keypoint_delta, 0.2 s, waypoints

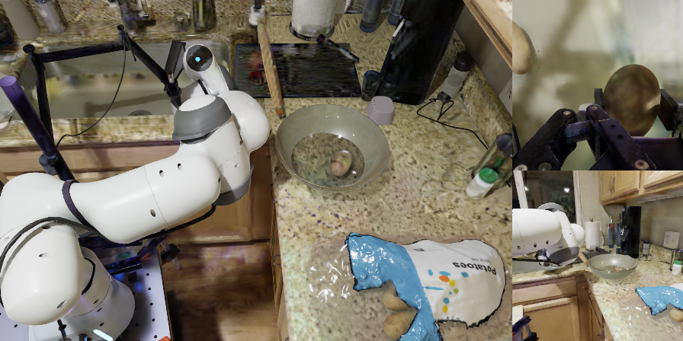R -194 863 1057, -14 72 68, 29 -63 72, 52. Camera 863, 0 80 60, 100 0 0

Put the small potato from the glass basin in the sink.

R509574543524508473512573420
